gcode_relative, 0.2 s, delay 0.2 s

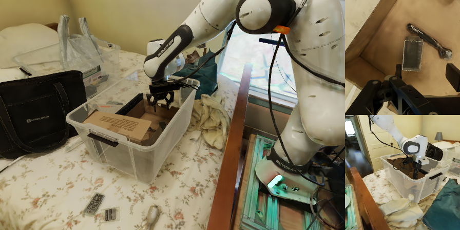R 582 -105 145, -12 4 -99, 74 67 -6, 64. Camera 211 571 716, 32 -72 -62, -89 -45 5

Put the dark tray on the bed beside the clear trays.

G91 G1 X-0.2 Y-0.7 Z-8.3 A-0.3 B0.0 C0.0 S64.7
